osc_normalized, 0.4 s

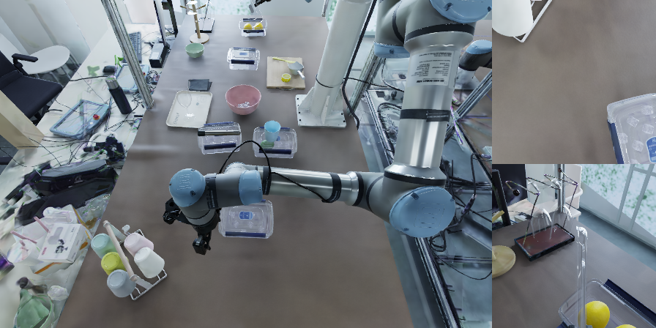R 379 -766 259, 55 -52 -65, -66 -75 4, 11. L 486 843 251, -6 -3 -100, -23 -97 5, 88. Camera 368 1123 1015, 3 -59 -81, -100 -4 0

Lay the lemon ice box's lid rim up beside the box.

[-0.036, 0.139, -0.004, 0.342, -0.222, -0.078, 1.00, 0.000, 0.000, 0.000, 0.000, 0.000, 0.000, -1.00]
